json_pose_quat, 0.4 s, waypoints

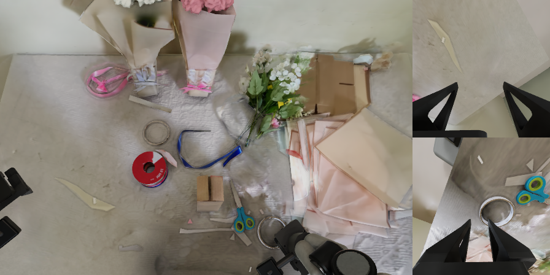R 238 -231 47, -1 0 -100, 85 52 -1, 35. L 352 420 136, 0 1 -100, -67 75 1, 88. Camera 265 -4 764, 35 -4 -93, -3 -100 3
{"right": {"position": [0.238, -0.231, 0.047], "rotation": [0.006, -0.489, -0.873, 0.003], "gripper": 0.035}, "left": {"position": [0.352, 0.420, 0.136], "rotation": [0.001, -0.356, 0.935, 0.004], "gripper": 0.088}}

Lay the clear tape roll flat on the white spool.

{"right": {"position": [0.240, -0.230, 0.017], "rotation": [0.006, -0.489, -0.872, 0.003], "gripper": 0.034}, "left": {"gripper": 0.090}}
